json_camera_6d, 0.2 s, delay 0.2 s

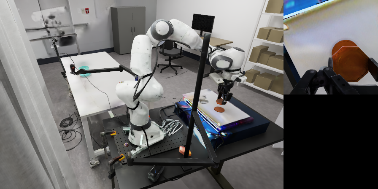R 526 41 1140, -4 85 52, -3 -53 85, 63. Camera 836, 0 -86 -51
{"arm": {"position": [0.526, 0.041, 1.140], "rotation": [-0.999, -0.019, -0.050, -0.033, -0.526, 0.850], "gripper": 0.063}}

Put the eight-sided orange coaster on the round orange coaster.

{"arm": {"position": [0.525, 0.043, 1.138], "rotation": [-0.998, -0.032, -0.046, -0.023, -0.513, 0.858], "gripper": 0.023}}
